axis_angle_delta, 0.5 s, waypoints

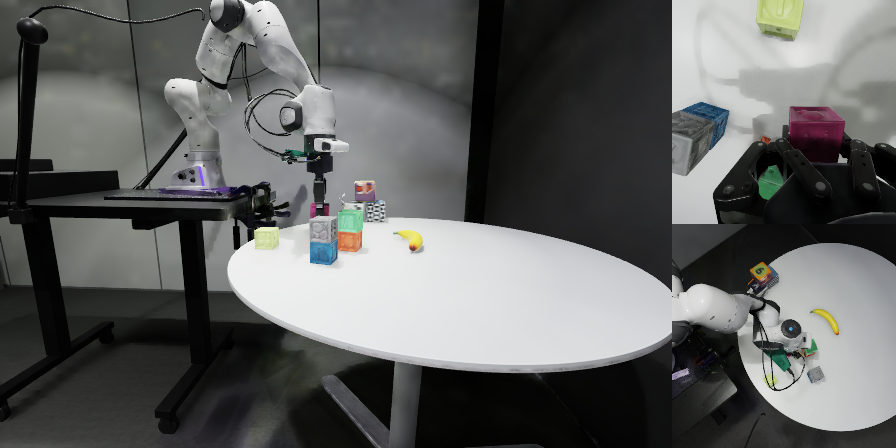R 482 -317 95, -1 1 -100, -6 100 1, 54. Camera 582 -1221 245, -6 98 -20, 100 6 0

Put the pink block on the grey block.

position: 2.0 -13.5 8.4; rotation: -0.05 -0.01 -1.00 16.7; gripper: 1.4
